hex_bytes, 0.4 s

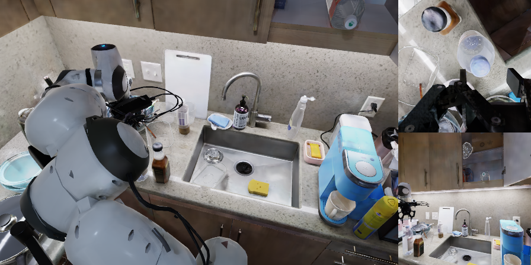R -274 685 702, 1 100 0, -75 1 -66, 56. Camera 977, 0 70 71, 100 0 0

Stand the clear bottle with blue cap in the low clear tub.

8007DC89C8008008005D5
